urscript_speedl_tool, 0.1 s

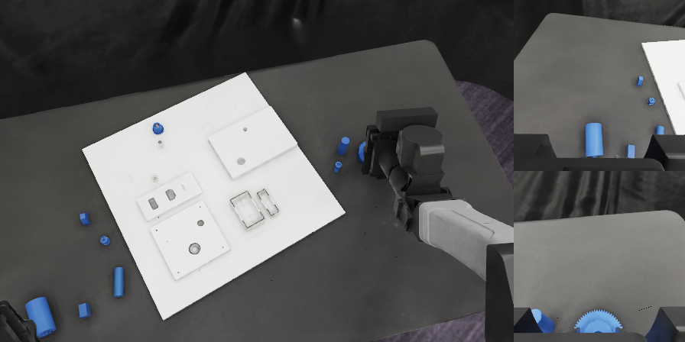R 242 755 392, -8 51 86, 100 0 9, 40. L -332 647 44, -32 64 70, 91 0 42, 32. Camera 780, 1 91 42, 100 -1 0

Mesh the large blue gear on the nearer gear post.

speedl(in_tool([0.000, 0.000, 0.000, 0.00, 0.00, 0.00]), a=5) # right
rq_move(182) # right
speedl(in_tool([0.000, 0.000, 0.000, 0.00, 0.00, 0.00]), a=5) # left
rq_move(145) # left
